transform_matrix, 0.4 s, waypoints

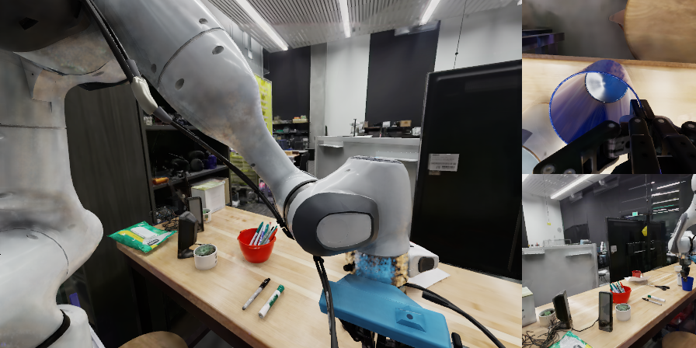R 305 -427 89, -1 -9 -100, 0 100 -9, 4. Camera -33 -427 473, 82 54 -21, 55 -84 -2
matrix: -1.000 0.002 -0.010 0.305 0.003 0.996 -0.089 -0.427 0.010 -0.089 -0.996 0.089; gripper: 0.004

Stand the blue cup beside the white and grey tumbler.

matrix: -1.000 0.003 0.002 0.308 0.002 0.994 -0.105 -0.435 -0.002 -0.105 -0.994 0.085; gripper: 0.000
